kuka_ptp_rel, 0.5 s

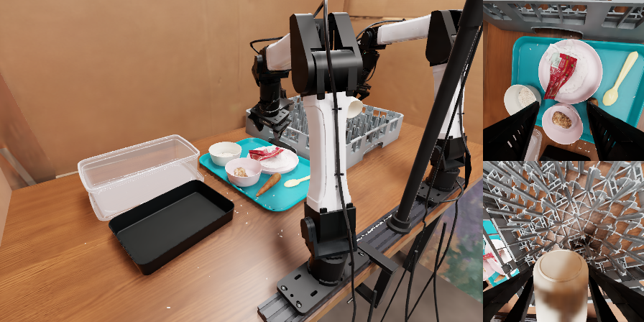R joints -15 108 98 -69 -13 7, 402 -323 171, 24 15 -96, -32 -92 -22, 65. L joints -22 108 90 -53 8 53, 397 66 146, 25 -25 -94, -95 -25 -18, 69. Camera -173 564 475, 72 -49 -50, -57 -82 -1

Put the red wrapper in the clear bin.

R: PTP_REL {A1 -5.49, A2 6.82, A3 10.35, A4 -3.84, A5 3.02, A6 -12.21}
R: GRIP(24.3)
L: PTP_REL {A1 0.05, A2 11.37, A3 16.20, A4 -11.94, A5 -2.72, A6 6.86}
L: GRIP(68.1)
